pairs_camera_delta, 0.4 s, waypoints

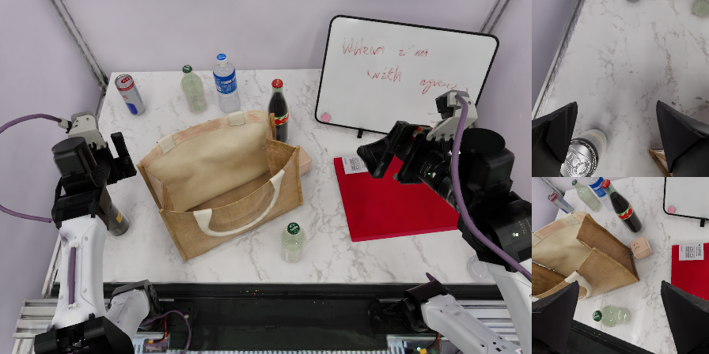R 210 -49 702, -39 -58 71, 88 0 48, 85. L -363 -34 903, -22 -49 85, 96 -25 10, 82. Camera 970, -4 -48 -87

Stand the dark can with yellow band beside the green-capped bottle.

R: position x=+0 y=+0 z=+0 | L: position x=-18 y=+101 z=-26 rotation rx=-3.3 ry=-4.3 rz=-9.5 grip=+1
